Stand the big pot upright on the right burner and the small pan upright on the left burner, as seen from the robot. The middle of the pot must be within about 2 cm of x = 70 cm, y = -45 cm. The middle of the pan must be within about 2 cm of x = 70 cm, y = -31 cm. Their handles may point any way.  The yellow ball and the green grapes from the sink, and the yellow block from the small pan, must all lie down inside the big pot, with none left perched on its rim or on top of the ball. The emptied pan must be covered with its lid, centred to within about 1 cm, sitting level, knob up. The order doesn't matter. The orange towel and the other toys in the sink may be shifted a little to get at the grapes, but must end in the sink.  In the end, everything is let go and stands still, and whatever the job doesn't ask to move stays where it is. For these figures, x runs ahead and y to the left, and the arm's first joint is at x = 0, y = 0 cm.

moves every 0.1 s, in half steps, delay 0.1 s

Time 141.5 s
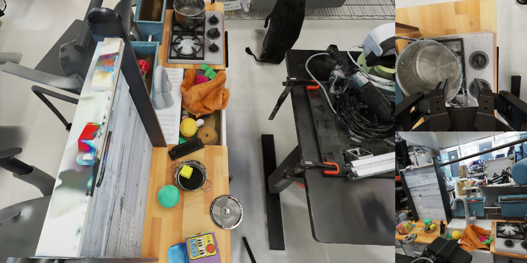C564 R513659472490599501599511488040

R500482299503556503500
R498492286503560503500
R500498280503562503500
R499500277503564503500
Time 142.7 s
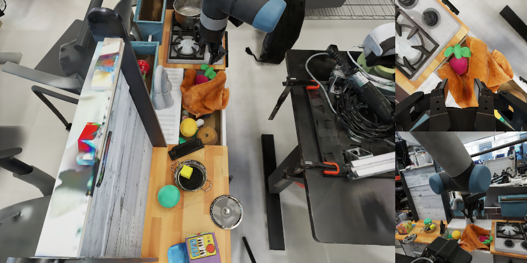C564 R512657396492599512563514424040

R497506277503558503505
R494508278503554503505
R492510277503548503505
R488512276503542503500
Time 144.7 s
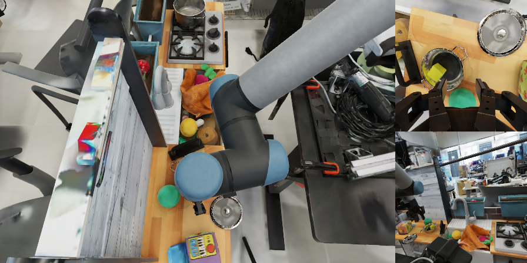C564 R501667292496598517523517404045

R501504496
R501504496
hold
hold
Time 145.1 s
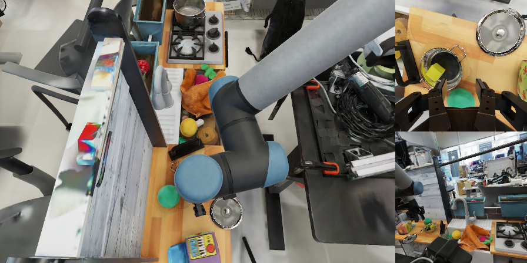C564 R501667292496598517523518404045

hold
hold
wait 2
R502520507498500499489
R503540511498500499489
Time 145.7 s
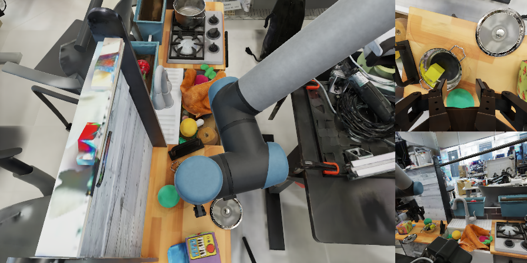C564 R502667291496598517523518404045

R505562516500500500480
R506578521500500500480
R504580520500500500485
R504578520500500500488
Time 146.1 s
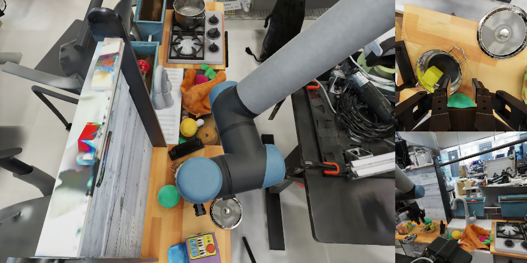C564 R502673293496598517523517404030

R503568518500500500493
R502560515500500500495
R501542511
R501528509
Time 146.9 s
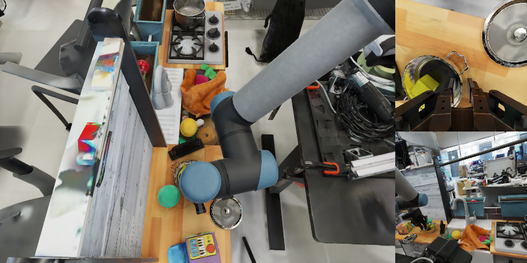C564 R502684295496598517524517404014

R499500504500500500491
R499500504500500500494
R499500502500500500494
R499500502500500500494
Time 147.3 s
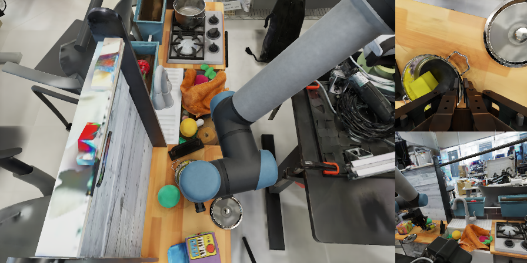C564 R502684295496598517524517404006

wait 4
R501484498
R501470498
R501452498
R501438498
R501438498
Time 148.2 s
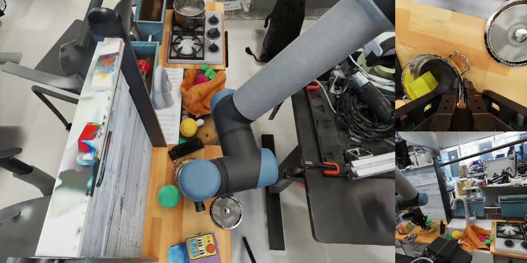C564 R502682296496598517524517404006

R501444498
R499458497
R499470497
R499480497
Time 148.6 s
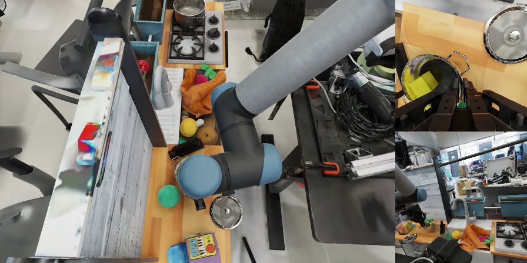C564 R502677296496598517524517404006

R499486497
R499488497
R499490497
R501492498
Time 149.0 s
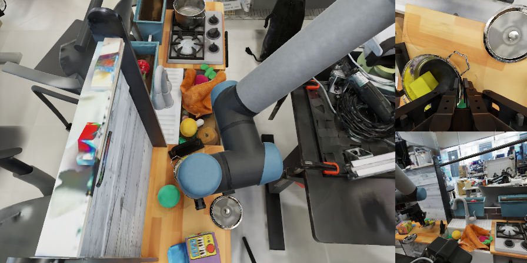C564 R502675295496598517524517404006

R501496498
hold
hold
hold
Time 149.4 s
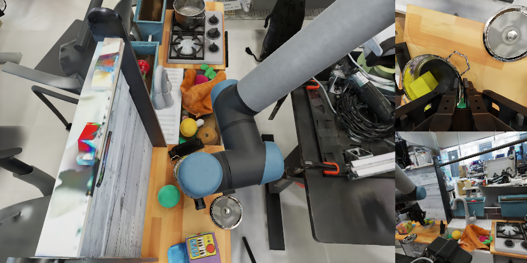C564 R502674295496598517524517404006

hold
R514482509
R526464517
R541440549500496500494
R553424577500494500494
R548436626500490500494
R541452664500488500494
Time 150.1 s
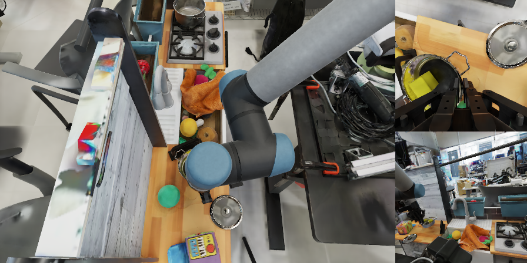C564 R507668300496598517525517405006

R531470694500486500494
R526482711500486500494
R523490721500486500494
R522494725499484502494
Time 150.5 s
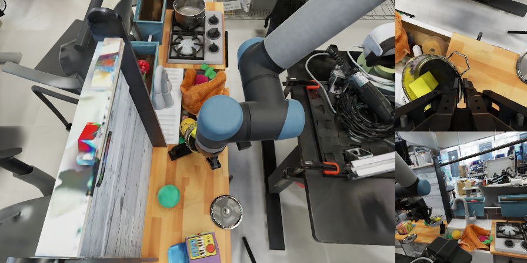C564 R511664321495598517530517406006

R520496729499484502494
R519496728499484502494
R514498731500484500494
R510500729500486500494
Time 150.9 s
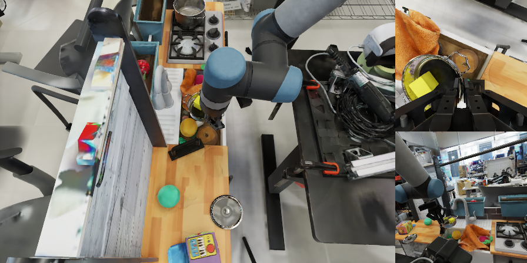C564 R513663348494598516536517408006

R501502731500486500494
R493506730500486500494
R483510729500486500494
R474514729500486500494
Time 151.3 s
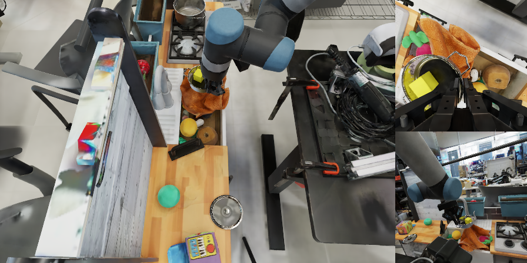C564 R513663375493598516542517411006

R464518728500486500494
R458522726500486500494
R455524716500488500494
R454524706500488500494
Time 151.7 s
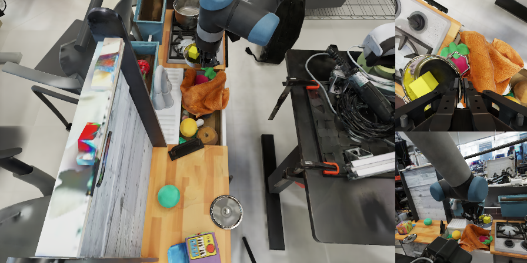C564 R509664402492598516547518413006

R459530678500490500494
R463538652500492500494
R469546612498494499494
R473552580
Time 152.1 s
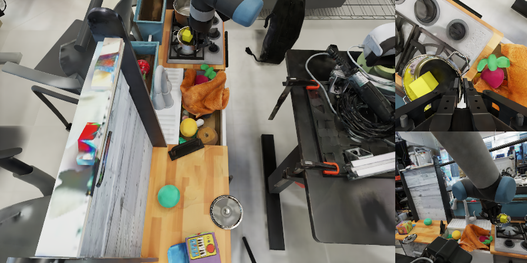C564 R504667424491598515551518416006

R479554554
R482552536
R488542524
R493530515
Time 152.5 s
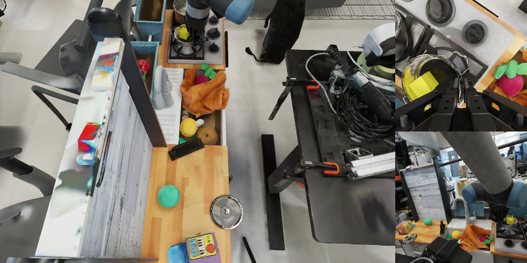C564 R501673431491598515552517416006

R497520510500500500516
R498512508500500500516
R500510506500500500516
R501508504500500500516
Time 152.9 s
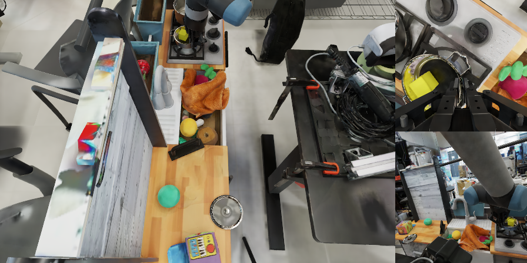C564 R500675432491598515552517416010

R501504504500500500509
hold
hold
hold
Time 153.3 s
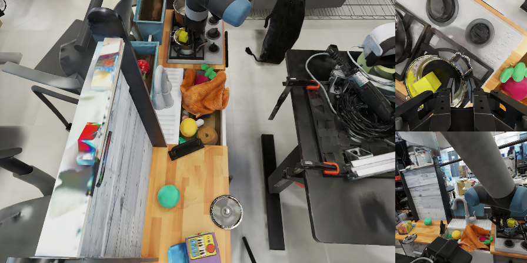C564 R500676433491598515552517416022

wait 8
R502474494
R505450491
R503430499495526509500
R500418506490550518500
R496426520485576529508
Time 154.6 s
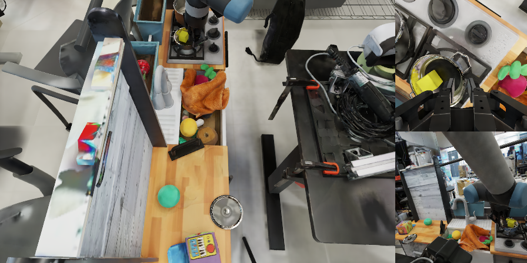C564 R501671432490598514549517415022

R492440531481592534508
R490454539477602539513
R488466544477608541513
R488474544477604539510
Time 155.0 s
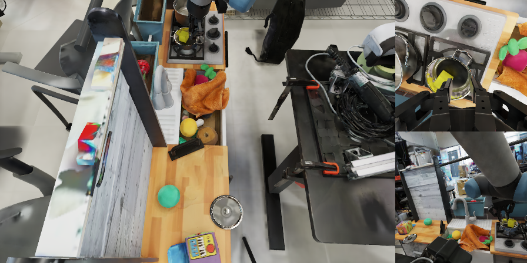C564 R500664435482598512515515402029

R489478543478598537508
R491482537482580530506
R491486529486564525500
R493490521491542516500
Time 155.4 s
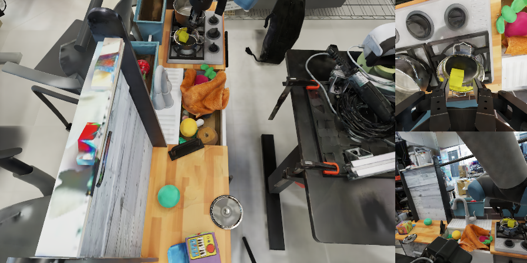C564 R498661440472595513473505404038

R496494513494526511500
R500498508496514505500
R501500504499508504500
hold
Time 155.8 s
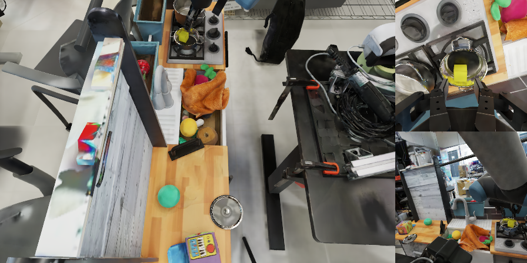C564 R498660441469594514460500408040

hold
hold
hold
hold
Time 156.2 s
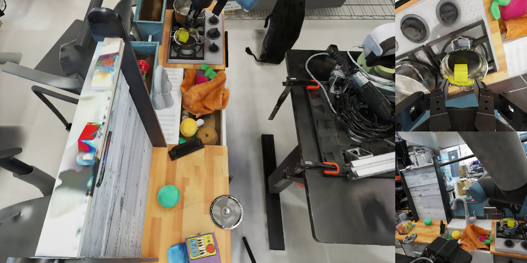C564 R498660442468594514459500409040

hold
hold
R492522504495500490500
R485544508491500481500
R477564512488500473500
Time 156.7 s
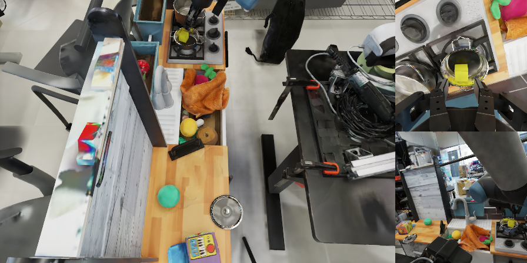C564 R498661442469594514458500409040

R473578512485498466500
R476574509488498473500
R479566506491498481500
R483554501495500488500
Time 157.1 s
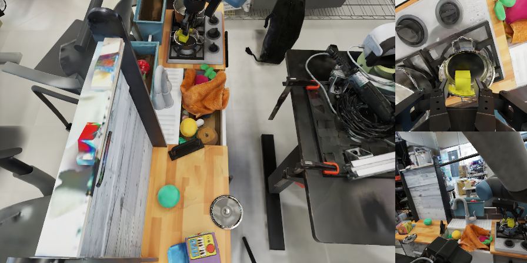C564 R495669444480598509458500409040

R486546498498500493500
R487538494
R487534489
R490524491
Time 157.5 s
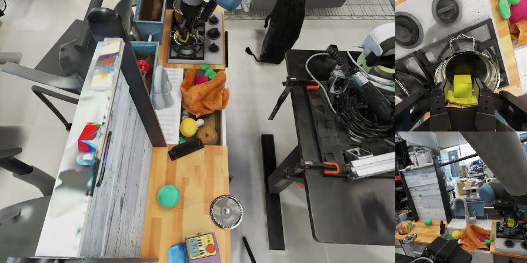C564 R494674444484598507458500409040

R492516491
R494510494500498500460
R495506496500498500460
R495504496500500500460
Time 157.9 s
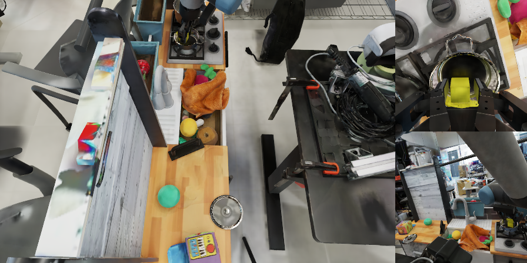C564 R493677443485599507458500409040

R494502498
R496500499500500500472
R499500497500500500473
R501500498500500500473
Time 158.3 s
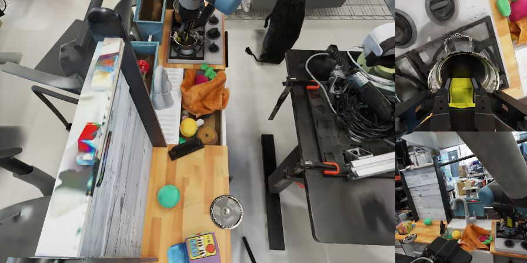C564 R492677443484599507459500409027

R503500499500500500473
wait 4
R504478499
R506456500
R508430500
R510408501
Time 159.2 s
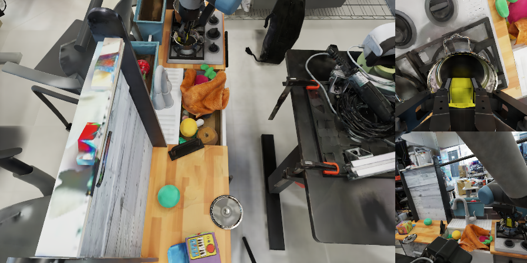C564 R493676442484599507459500409027

R508408502
R507416504
R505438504
R503458505
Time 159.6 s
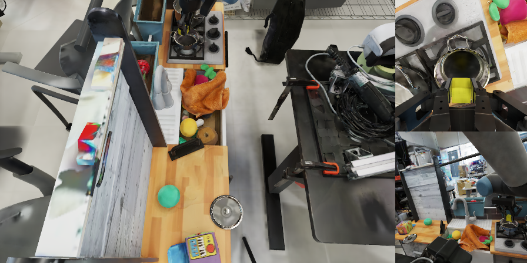C564 R494666442485599507459500409027

R503472505
R500482506
R500486506
R500488506
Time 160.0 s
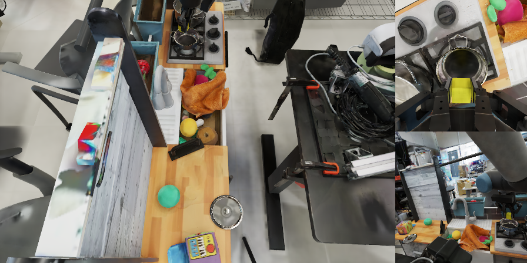C564 R494664442485599507459500409027

R500490506
R501492504
R499494502
hold
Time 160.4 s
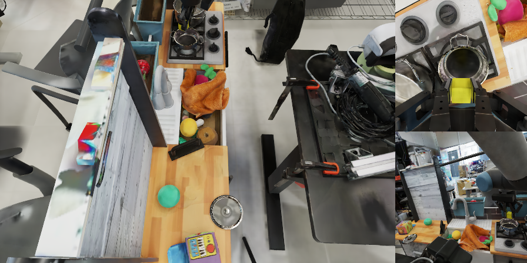C564 R494662443484599507459500409027

hold
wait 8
R502490520500496500490
R504476539499490502490
R507474559500464506490
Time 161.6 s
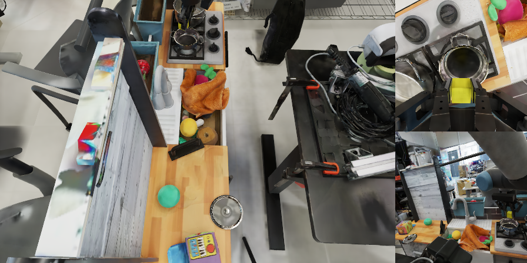C564 R494662443484599507459500409027

R509472572501436511490
R508476576502414515490
R508482574503398518490
R507488571502390520490
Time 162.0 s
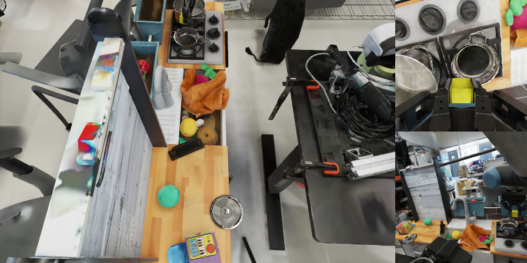C564 R495659450480598503480499402027

R508494568502386520490
R509498566502384520490
R511500564502384520490
R511502564502382520490
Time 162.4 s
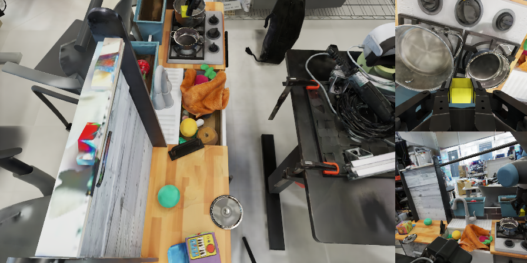C564 R496658458474596492527499404027

R511504564500382519490
R511504564500382521490
R511504564500384521490
R512506562500384521490
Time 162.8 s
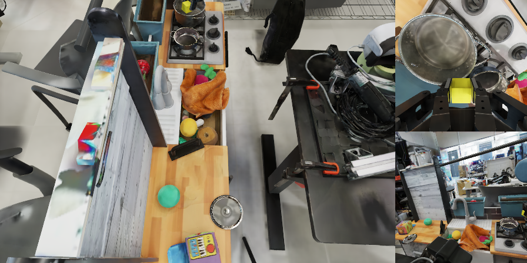C564 R497658465473594479569504428027

R512508561500384521490
R508526547501396517490
R506542533502410515490
R500556515501436511490
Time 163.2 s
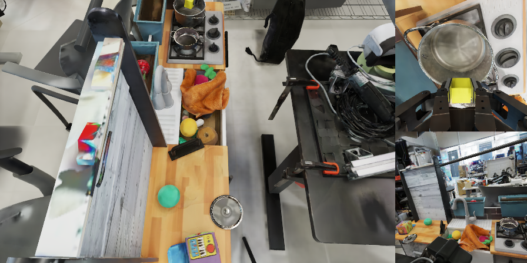C564 R498659472479592467594510468027

R496566499500460508490
R493566489499478504490
R492562485499490502490
R493546487
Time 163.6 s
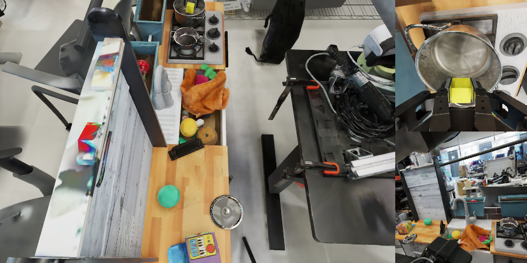C564 R498666472482591463598514488027

R494532492
R497520495500498500514
R499514497500498500509
R499510497500498500509
